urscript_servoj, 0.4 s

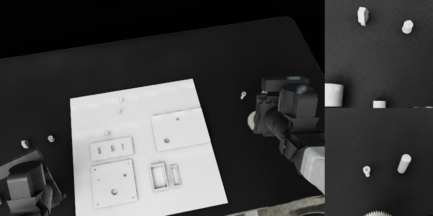R joints -11 91 52 -4 1 0, 394 -326 75, 71 -15 -68, -20 -98 1, 30. L joints -5 91 41 -2 -13 -15, 346 248 19, 62 18 -76, 26 -96 -1, 12. Camera 145 -1 763, 44 -10 -89, -22 -98 0
servoj([-0.1856, 1.5855, 0.9029, -0.0676, 0.0178, 0.0019]) # right
rq_move(152) # right
servoj([-0.0880, 1.5858, 0.7143, -0.0275, -0.2307, -0.2697]) # left
rq_move(214) # left

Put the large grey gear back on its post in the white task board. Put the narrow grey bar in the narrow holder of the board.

servoj([0.0432, 1.6372, 1.0346, -0.0884, 0.0608, 0.0486]) # right
rq_move(255) # right
servoj([-0.0882, 1.5824, 0.7103, -0.0255, -0.2317, -0.2700]) # left
rq_move(255) # left
